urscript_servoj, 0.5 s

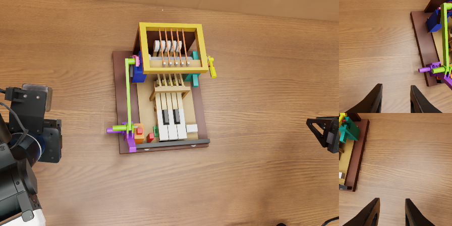R joints -29 74 71 -63 -30 -29, 294 -317 246, 57 26 -78, 18 -96 -19, 29. L joints 24 68 69 -59 25 21, 293 298 252, 59 -21 -78, -14 -98 16, 29. Camera 140 206 860, 27 -23 -93, -6 -97 23
servoj([-0.5020, 1.2960, 1.2477, -1.1055, -0.5297, -0.5114]) # right
rq_move(177) # right
servoj([0.4160, 1.1947, 1.1976, -1.0299, 0.4384, 0.3648]) # left
rq_move(176) # left

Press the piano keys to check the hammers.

servoj([-0.5356, 1.2931, 1.2634, -1.0952, -0.5145, -0.5162]) # right
rq_move(174) # right
rq_move(174) # left
